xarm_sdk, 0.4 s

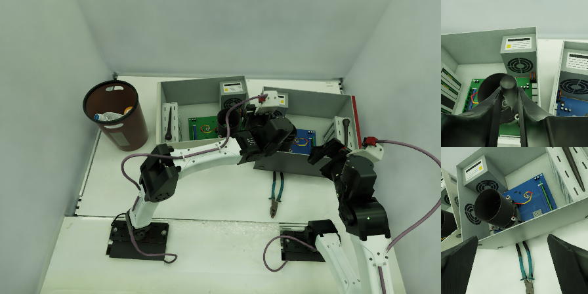R 209 -293 282, 92 -11 -38, -28 -86 -43, 88. L 369 -54 276, 96 26 -11, 24 -96 -15, 17. Camera -170 11 990, 48 3 -88, 6 -100 0
right.set_servo_cartesian([209.4, -293.0, 282.2, -131.7, -54.7, -60.6])
right.set_gripper_position(849)
left.set_servo_cartesian([368.9, -53.6, 276.0, -127.7, -79.2, -37.9])
left.set_gripper_position(164)

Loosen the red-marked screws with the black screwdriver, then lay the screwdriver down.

right.set_servo_cartesian([209.4, -293.0, 282.4, -131.7, -54.7, -60.6])
right.set_gripper_position(850)
left.set_servo_cartesian([369.1, -53.7, 295.2, -143.7, -83.0, -22.0])
left.set_gripper_position(0)
